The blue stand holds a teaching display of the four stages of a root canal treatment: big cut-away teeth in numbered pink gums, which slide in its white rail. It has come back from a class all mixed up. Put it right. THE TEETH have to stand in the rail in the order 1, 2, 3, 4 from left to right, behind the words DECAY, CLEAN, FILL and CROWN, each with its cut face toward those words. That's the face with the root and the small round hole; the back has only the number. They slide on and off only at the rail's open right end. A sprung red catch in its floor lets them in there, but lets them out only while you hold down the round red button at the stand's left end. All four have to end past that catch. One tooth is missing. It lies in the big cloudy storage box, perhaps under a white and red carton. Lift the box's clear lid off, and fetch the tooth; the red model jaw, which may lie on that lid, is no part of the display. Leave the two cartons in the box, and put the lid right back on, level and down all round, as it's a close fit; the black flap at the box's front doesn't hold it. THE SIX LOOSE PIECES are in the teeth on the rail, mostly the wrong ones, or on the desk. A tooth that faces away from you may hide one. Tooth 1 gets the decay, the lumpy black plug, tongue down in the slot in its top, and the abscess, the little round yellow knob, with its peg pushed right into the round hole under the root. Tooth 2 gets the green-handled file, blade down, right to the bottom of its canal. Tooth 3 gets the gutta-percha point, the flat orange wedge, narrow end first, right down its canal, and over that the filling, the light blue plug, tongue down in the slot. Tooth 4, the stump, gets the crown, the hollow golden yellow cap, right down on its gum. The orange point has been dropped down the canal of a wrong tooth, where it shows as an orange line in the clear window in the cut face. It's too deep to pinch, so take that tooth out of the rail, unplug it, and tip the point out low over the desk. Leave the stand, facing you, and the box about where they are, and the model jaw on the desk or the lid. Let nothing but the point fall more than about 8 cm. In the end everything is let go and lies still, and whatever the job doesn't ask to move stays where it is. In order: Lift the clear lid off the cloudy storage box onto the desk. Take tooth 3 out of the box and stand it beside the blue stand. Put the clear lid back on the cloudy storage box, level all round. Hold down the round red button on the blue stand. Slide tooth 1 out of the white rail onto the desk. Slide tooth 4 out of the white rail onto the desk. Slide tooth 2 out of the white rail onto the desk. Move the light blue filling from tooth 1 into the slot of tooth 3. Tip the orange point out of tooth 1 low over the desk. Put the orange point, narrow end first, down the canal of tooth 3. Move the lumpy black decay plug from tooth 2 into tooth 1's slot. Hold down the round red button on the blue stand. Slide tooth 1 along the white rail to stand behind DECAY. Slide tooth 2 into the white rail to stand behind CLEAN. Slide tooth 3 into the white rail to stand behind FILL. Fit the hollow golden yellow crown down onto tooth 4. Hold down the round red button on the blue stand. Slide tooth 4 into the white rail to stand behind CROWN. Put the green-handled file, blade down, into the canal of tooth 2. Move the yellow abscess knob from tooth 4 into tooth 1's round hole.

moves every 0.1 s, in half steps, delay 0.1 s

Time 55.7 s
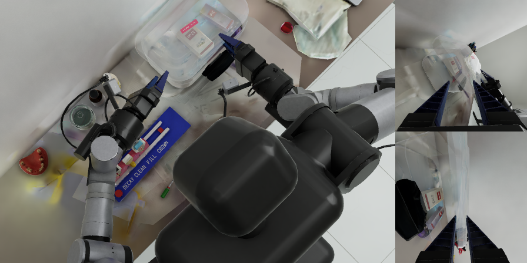C579 R514827378428517567489401513025e608768318 L473827354544525586553415498059e443786231

R511528494507502507514 L497492503
R507508498500502500512 L499492504
R515496490499500499515 L497494503
R525496476499500499506 L499496501
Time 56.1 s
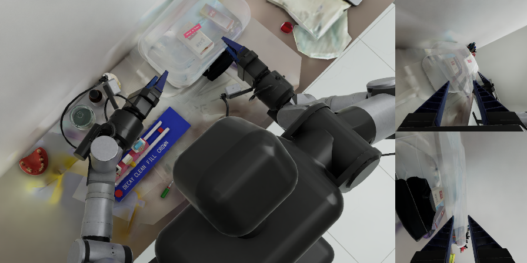C579 R515828378428511568492401508038e606772316 L473826354543525587552415498059e443786231

R521516481499500499507
R510536490499500499505
R515528487
R522510479
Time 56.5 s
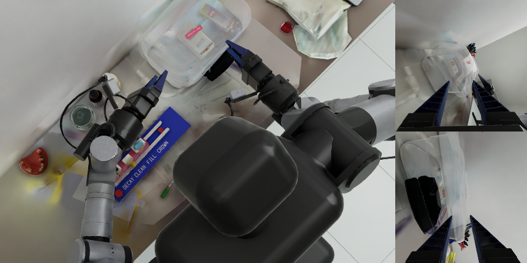C579 R518831375428511568492401507045e607772314 L473826354543524587552415498059e443786231

R525506476
R521506481
R516506482
R514506485
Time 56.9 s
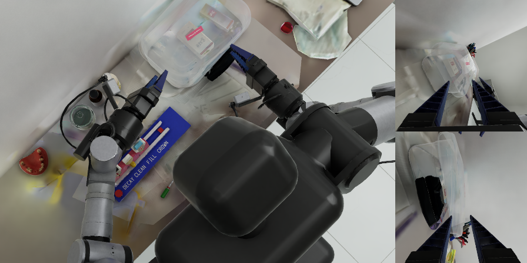C579 R521830372428511568492401507045e609771313 L473826354543524587552415498059e443786231

R514506485
R514506488
R514508488
R511506488
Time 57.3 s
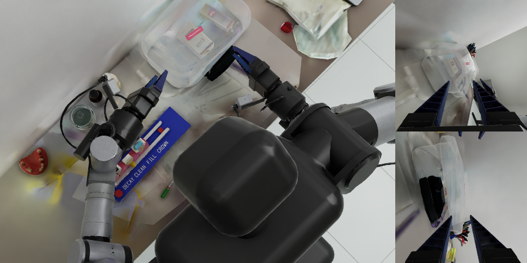C579 R523830371428511568492401508045e610770313 L473826354543524587552415498059e443786231

R510506490
R508506491
R507508493
R505508494
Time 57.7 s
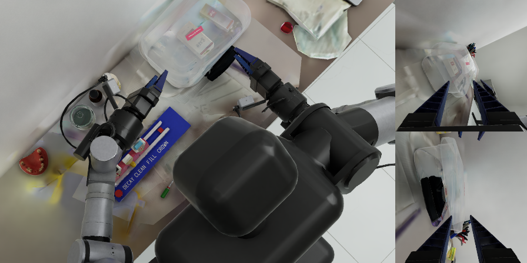C579 R524830370428511568492401508045e610770312 L473826354543524587552415498059e443786231

R507508495
R507506495
R506506497
R503504497
hold
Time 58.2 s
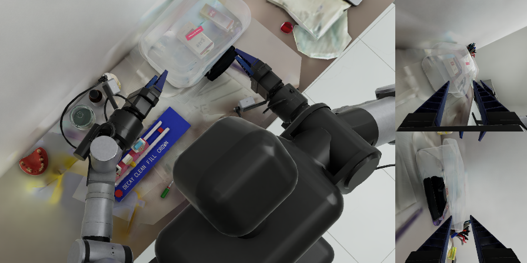C579 R524831369428512568492401508045e611768313 L473826354543524587552415498059e443786231

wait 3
R514504526491502495500
R526506554485502489500
R528498567487502488500
R517498540493500493500
R507502539493500493500
